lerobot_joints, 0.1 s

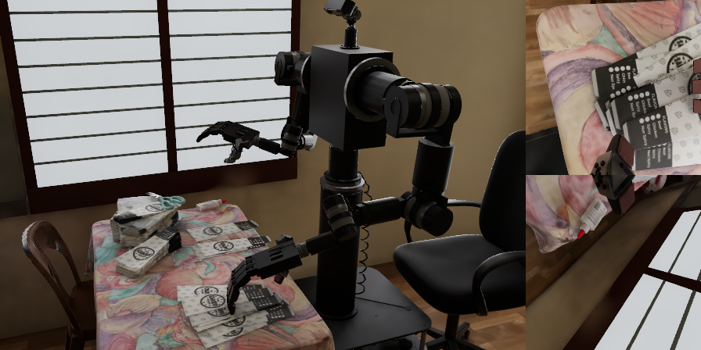R joints 95 -78 -132 -109 -90 86 63, 353 -473 239, 93 1 -38, 1 -100 0, 117, tips -37 84 168, 68 210 227, 65 238 202, 65 258 170. L joints 88 92 82 90 139 29 49, 441 364 59, 17 -81 -56, -72 -49 50, 117, tips -33 -92 163, 54 -217 211, 48 -243 186, 46 -261 153. Camera 947 1677 957, -32 -88 -34, -94 34 0
{"right_j1.pos": 95.1, "right_j2.pos": -78.3, "right_j3.pos": -132.5, "right_j4.pos": -108.6, "right_j5.pos": -90.4, "right_j6.pos": 86.3, "right_j7.pos": 62.8, "right_grip.pos": 100, "right_thumb_x.pos": -37.0, "right_thumb_y.pos": 84.3, "right_thumb_z.pos": 167.6, "right_index_x.pos": 67.9, "right_index_y.pos": 210.1, "right_index_z.pos": 226.7, "right_middle_x.pos": 65.3, "right_middle_y.pos": 238.2, "right_middle_z.pos": 202.2, "right_ring_x.pos": 65.4, "right_ring_y.pos": 257.5, "right_ring_z.pos": 169.9, "left_j1.pos": 87.5, "left_j2.pos": 91.7, "left_j3.pos": 82.0, "left_j4.pos": 90.0, "left_j5.pos": 139.1, "left_j6.pos": 29.3, "left_j7.pos": 49.4, "left_grip.pos": 96, "left_thumb_x.pos": -32.8, "left_thumb_y.pos": -92.0, "left_thumb_z.pos": 163.4, "left_index_x.pos": 53.5, "left_index_y.pos": -216.7, "left_index_z.pos": 210.8, "left_middle_x.pos": 48.4, "left_middle_y.pos": -243.3, "left_middle_z.pos": 185.6, "left_ring_x.pos": 46.0, "left_ring_y.pos": -260.6, "left_ring_z.pos": 152.8}

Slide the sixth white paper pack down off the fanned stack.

{"right_j1.pos": 95.1, "right_j2.pos": -78.3, "right_j3.pos": -132.5, "right_j4.pos": -108.6, "right_j5.pos": -90.4, "right_j6.pos": 86.3, "right_j7.pos": 62.8, "right_grip.pos": 100, "right_thumb_x.pos": -37.3, "right_thumb_y.pos": 84.5, "right_thumb_z.pos": 166.9, "right_index_x.pos": 67.8, "right_index_y.pos": 210.1, "right_index_z.pos": 226.7, "right_middle_x.pos": 64.9, "right_middle_y.pos": 238.1, "right_middle_z.pos": 202.2, "right_ring_x.pos": 64.8, "right_ring_y.pos": 257.4, "right_ring_z.pos": 169.9, "left_j1.pos": 86.8, "left_j2.pos": 93.5, "left_j3.pos": 82.2, "left_j4.pos": 89.2, "left_j5.pos": 140.6, "left_j6.pos": 28.9, "left_j7.pos": 49.7, "left_grip.pos": 96, "left_thumb_x.pos": -32.2, "left_thumb_y.pos": -92.2, "left_thumb_z.pos": 163.4, "left_index_x.pos": 53.4, "left_index_y.pos": -216.6, "left_index_z.pos": 210.7, "left_middle_x.pos": 48.3, "left_middle_y.pos": -243.3, "left_middle_z.pos": 185.6, "left_ring_x.pos": 46.0, "left_ring_y.pos": -260.6, "left_ring_z.pos": 152.8}
